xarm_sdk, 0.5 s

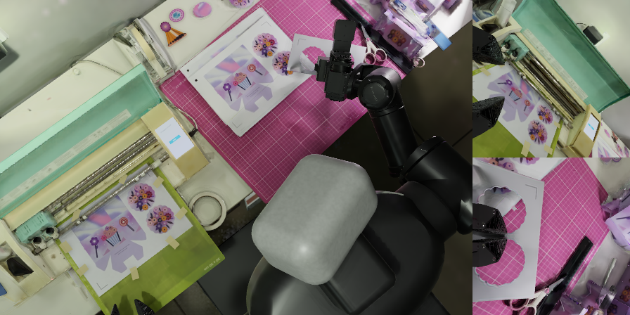R 377 -406 56, 36 -38 -85, -71 -71 1, 5. L 184 372 193, 90 -18 -39, -39 -73 -57, 45. Camera 143 94 1317, 14 -11 -98, -61 -79 0
right.set_servo_cartesian([377.1, -406.3, 55.7, 179.1, -31.7, -44.5])
right.set_gripper_position(43)
left.set_servo_cartesian([184.5, 372.3, 193.2, -124.2, -46.5, -75.0])
left.set_gripper_position(414)

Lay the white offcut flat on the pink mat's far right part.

right.set_servo_cartesian([481.5, -471.2, 41.2, 180.1, -32.2, -71.5])
right.set_gripper_position(0)
left.set_servo_cartesian([114.3, 273.6, 121.6, -101.0, -22.6, -93.3])
left.set_gripper_position(410)
